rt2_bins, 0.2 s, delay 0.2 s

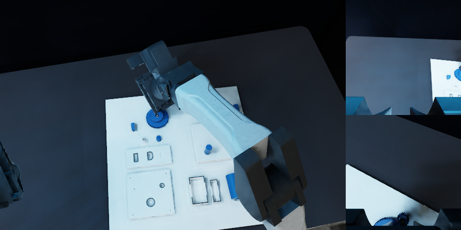R 524 -61 33, 47 19 -86, 36 -93 0, 35. L 340 247 251, 77 1 -63, 1 -100 -1, 31. Camera 152 -4 769, 41 -10 -91, -23 -97 0

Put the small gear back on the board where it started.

0 128 128 128 128 129 128 135 128 128 128 128 128 128 147
